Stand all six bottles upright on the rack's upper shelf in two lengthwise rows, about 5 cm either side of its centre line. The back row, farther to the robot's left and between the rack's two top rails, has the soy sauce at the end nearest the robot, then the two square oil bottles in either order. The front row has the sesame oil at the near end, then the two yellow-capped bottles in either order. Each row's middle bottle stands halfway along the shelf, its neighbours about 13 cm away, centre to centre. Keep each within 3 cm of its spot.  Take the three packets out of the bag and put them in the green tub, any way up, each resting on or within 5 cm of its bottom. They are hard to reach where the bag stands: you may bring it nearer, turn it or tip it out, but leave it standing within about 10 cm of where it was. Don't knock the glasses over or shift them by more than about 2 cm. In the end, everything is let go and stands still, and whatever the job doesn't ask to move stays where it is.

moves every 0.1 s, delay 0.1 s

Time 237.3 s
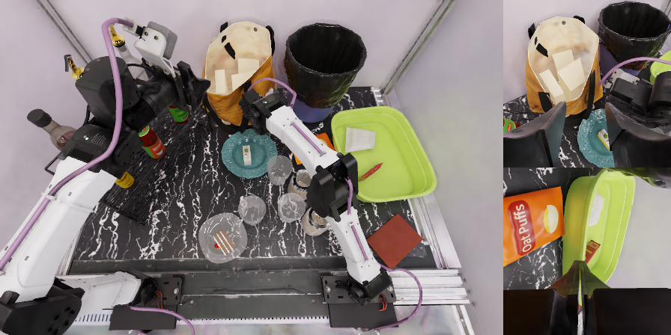C564 R542658365566555551555418517000 L471593353552509585585500448045

hold
hold
hold
R497509500499501503540
R495516501497501505540
R492529501495502509534
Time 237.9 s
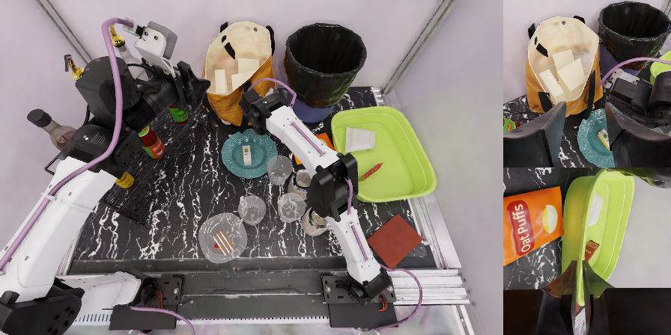C564 R543658365566554551554418517021 L471593353552509585585500448045

R489541502493503512500
R487554502491504514500
R486565503490505515500
R488570501490505513500
R490569501491505512500
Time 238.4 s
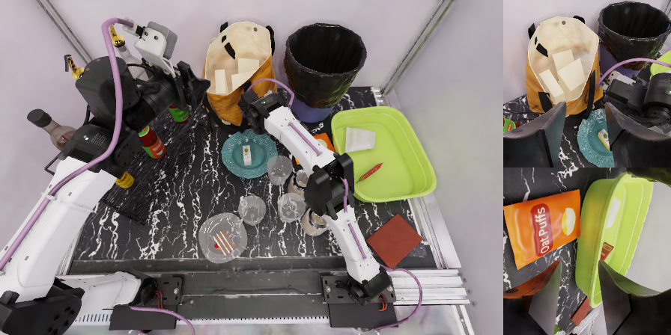C564 R539665365562562549561424520039 L471593353552509585585500448045

R493559502494505509500
R496553501495504507500
R498546500495504505500
R499541498495503504500
R499534499496503504500
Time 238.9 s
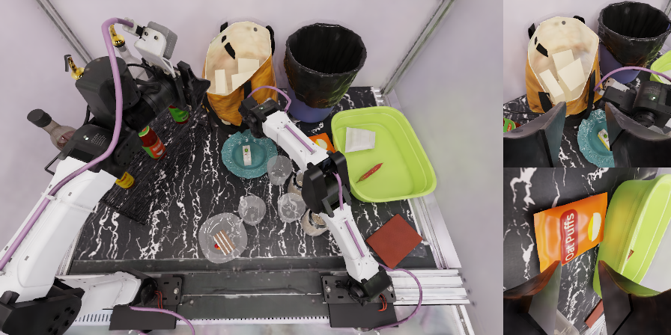C564 R537674365559567546566428521039 L471593353552509585585500448045

R500532499496503504500
R500529498496503504500
R500529498496503504500
R501527498495503503500
R501522498496502502500
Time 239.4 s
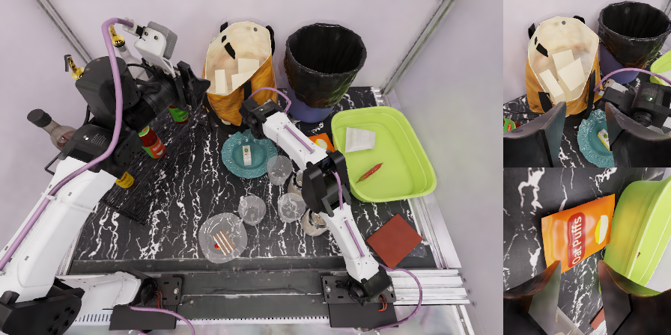C564 R537678366558568544568430520039 L471593353552509585585500448045

R500512498
hold
R498492501
R498492501
R499492501
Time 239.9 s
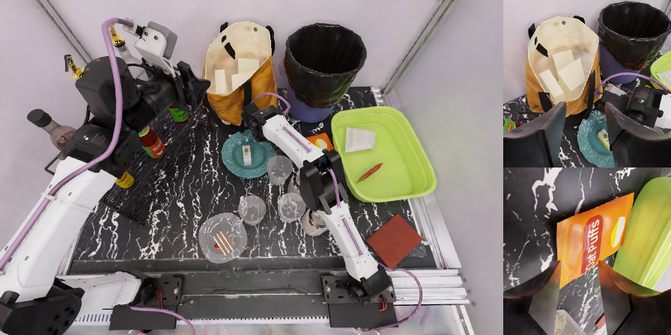C564 R538685365558571540569431521039 L471593353552509585585500448045

R499492501
R500492501
R500492501
R500493501
R500493501
R500493501
R500493501
R500493501
R501495501
R501497501
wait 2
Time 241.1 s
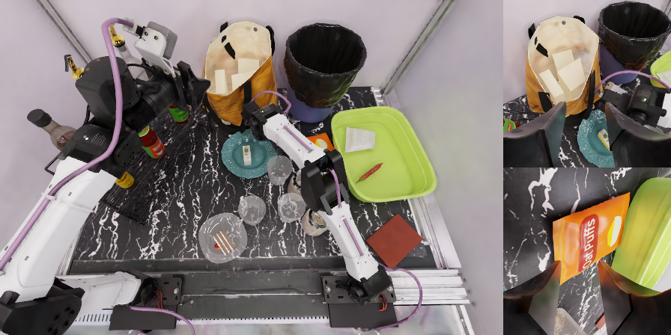C564 R537683365557571541570432521039 L471593353552509585585500448045

hold
R503507501
R505513501
R505519501
R505522501
R504518503
R504515504
